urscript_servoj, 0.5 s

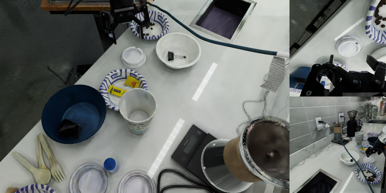R joints 41 3 -22 -148 -16 175 20, 508 191 70, 39 10 -92, -26 97 0, 88. Camera 959 240 540, -46 1 -89, 1 100 0
servoj([0.7087, 0.0479, -0.3832, -2.5853, -0.2843, 3.0509, 0.3577])
rq_move(1)

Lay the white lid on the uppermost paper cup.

servoj([0.6309, 0.2231, -0.2783, -2.5129, -0.1609, 3.1491, 0.2830])
rq_move(0)
